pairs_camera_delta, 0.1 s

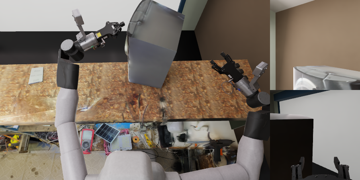R 406 -152 740, -60 -77 23, 80 -54 27, 70. L -56 -303 695, 89 -46 1, 43 81 -39, 0. Camera 1207, 1 -45 -90

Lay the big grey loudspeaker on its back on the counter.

R: position x=+2 y=-4 z=+1 rotation rx=+0.0 ry=-1.5 rz=-2.0 grip=+1 | L: position x=+12 y=+6 z=-2 rotation rx=-0.1 ry=-0.4 rz=-0.9
